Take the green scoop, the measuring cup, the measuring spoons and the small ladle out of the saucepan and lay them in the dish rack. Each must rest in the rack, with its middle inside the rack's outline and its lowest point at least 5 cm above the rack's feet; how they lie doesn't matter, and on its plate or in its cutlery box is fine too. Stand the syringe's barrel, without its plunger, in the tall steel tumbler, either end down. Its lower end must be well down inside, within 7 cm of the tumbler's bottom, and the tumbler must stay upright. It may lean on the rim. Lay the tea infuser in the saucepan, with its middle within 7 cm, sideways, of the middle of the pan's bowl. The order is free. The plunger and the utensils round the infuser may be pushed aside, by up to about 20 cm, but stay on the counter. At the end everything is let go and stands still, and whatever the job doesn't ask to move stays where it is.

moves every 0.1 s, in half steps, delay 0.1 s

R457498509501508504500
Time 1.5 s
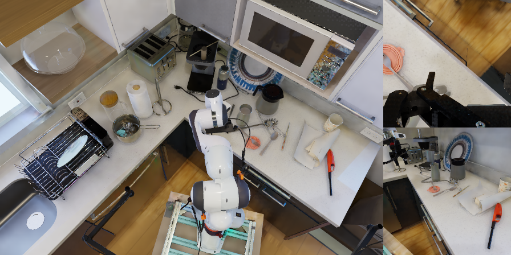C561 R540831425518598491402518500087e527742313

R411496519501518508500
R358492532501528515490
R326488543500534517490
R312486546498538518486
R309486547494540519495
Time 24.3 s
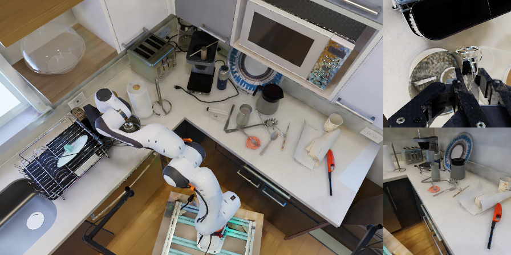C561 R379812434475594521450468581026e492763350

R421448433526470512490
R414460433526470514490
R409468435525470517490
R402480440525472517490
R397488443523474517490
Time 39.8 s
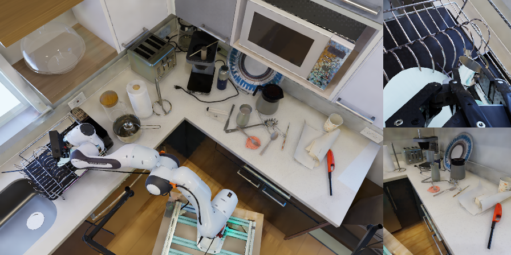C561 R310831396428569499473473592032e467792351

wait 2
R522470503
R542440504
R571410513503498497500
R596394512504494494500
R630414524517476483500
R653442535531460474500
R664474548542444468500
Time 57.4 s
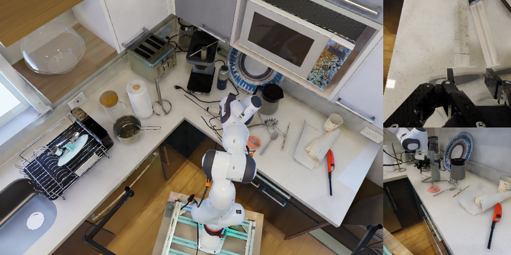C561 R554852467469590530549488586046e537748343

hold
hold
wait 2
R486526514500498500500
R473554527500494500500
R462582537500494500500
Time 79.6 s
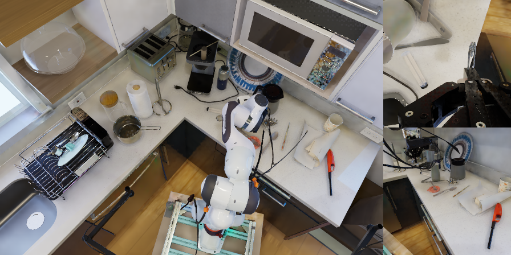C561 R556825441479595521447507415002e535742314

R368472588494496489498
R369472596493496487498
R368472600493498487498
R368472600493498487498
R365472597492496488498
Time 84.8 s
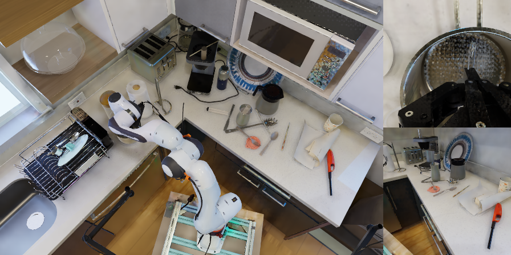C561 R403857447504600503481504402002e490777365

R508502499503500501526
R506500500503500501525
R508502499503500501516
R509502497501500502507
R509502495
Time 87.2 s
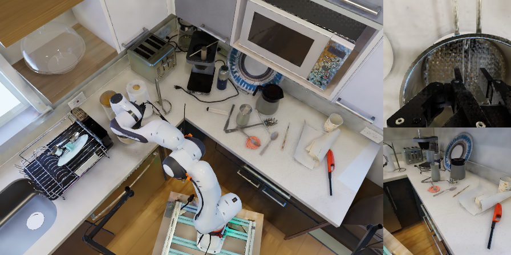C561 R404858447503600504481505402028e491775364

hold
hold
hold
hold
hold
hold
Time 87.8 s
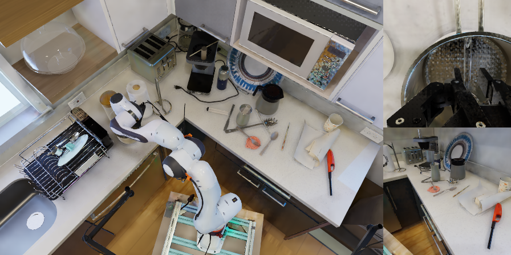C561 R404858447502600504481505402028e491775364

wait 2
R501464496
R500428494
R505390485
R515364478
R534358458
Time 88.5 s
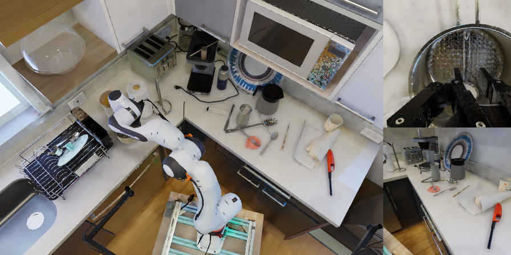C561 R403849447501600505480505402028e491774363

R548364445
R553390441498498494500
R558416441498498494500
R550454455498498494500
R541484466497498492500
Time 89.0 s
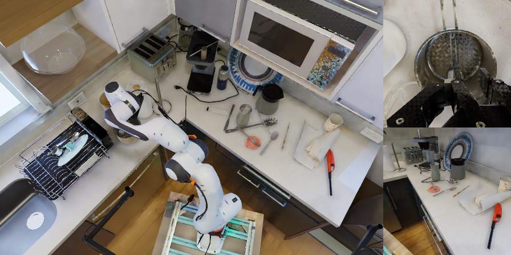C561 R406826441500600505480505402028e495767358

R536500475497498492500
R529506479498498494500
R527504482498498494500
R526500484
R522498486
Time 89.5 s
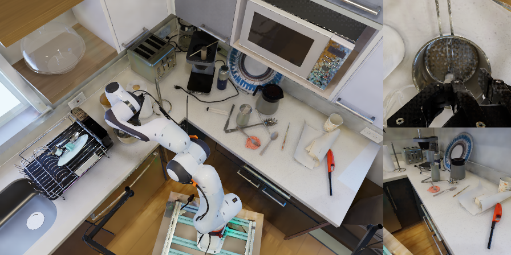C561 R409825439502600505480505402028e497764356

R517498488
R511502490
R504502494
hold
R497502503
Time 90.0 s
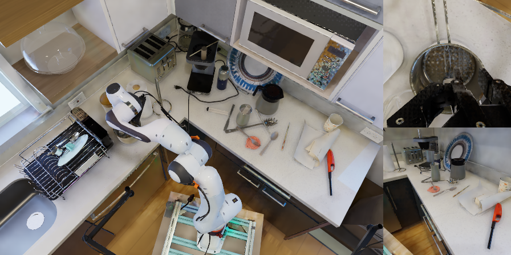C561 R411825437503600504481505402028e498762354

R496502506
R496500506
R495500504
R495500504
R495500504
R495500504
R495500504
R495500504
R495500504
R495500504
R495500504
R495502504
R495502504
R497502503
hold
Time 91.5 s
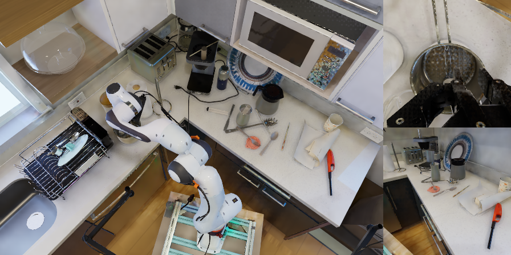C561 R411825438503600504481505402028e498762354

hold
hold
hold
hold
hold
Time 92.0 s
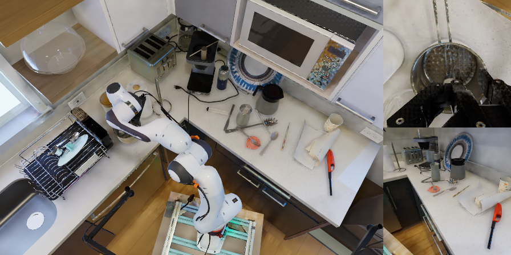C561 R411825438503600504481505402028e498762355

hold
hold
hold
hold
hold
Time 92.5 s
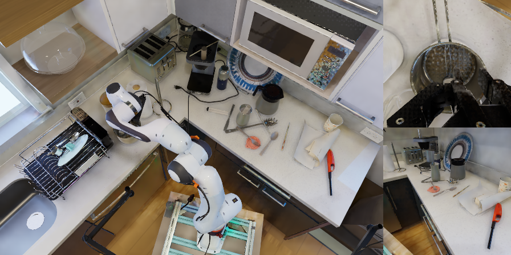C561 R411825438503600504481505402028e498762355

hold
hold
hold
hold
hold
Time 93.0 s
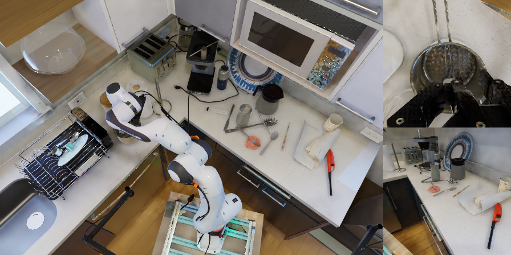C561 R411825438503600504481505402028e498762355

done
